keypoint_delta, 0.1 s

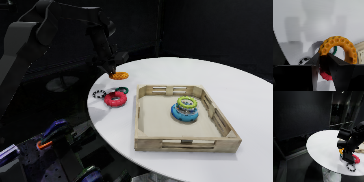R -113 284 618, 22 97 10, 93 -18 -32, 13. Camera 367, 0 52 85, 100 1 0

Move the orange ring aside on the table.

R497500503504498499496500502
